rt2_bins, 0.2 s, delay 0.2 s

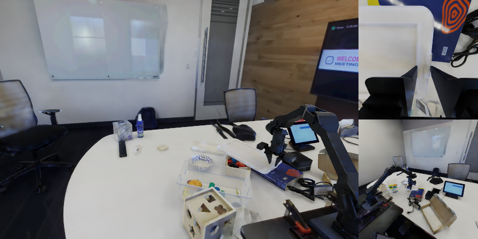R 443 -140 116, -1 -1 -100, -93 -38 1, 23. Camera -228 616 671, 89 -28 -35, -28 -96 4

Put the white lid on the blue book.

0 116 112 122 129 130 99 255
